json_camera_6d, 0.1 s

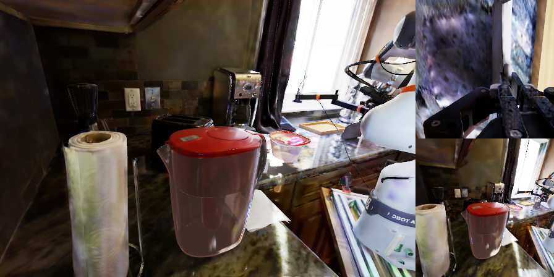R 868 -107 1123, -16 77 62, -34 -63 70, 9. Camera 402, 5 -93 -36
{"arm": {"position": [0.868, -0.107, 1.123], "rotation": [-0.927, 0.097, -0.364, -0.339, -0.633, 0.696], "gripper": 0.009}}

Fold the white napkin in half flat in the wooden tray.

{"arm": {"position": [0.866, -0.115, 1.133], "rotation": [-0.921, 0.102, -0.375, -0.345, -0.659, 0.668], "gripper": 0.000}}
